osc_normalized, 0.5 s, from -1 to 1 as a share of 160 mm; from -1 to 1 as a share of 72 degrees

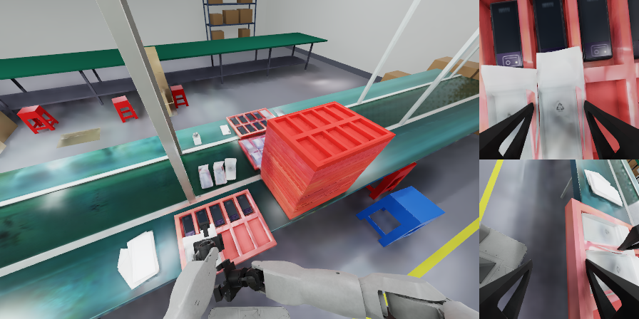R 261 152 16, 1 75 -66, 84 35 42, 86. L 399 203 41, 40 14 -91, 29 -96 -1, 82. Base. Camera 158 59 883, 69 0 -72, 0 -100 0

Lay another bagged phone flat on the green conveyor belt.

[0.044, 0.023, -0.050, -0.009, 0.009, 0.013, -0.92, -0.002, 0.000, -0.007, -0.002, 0.003, 0.000, -0.82, -0.002, -0.001, 0.000]
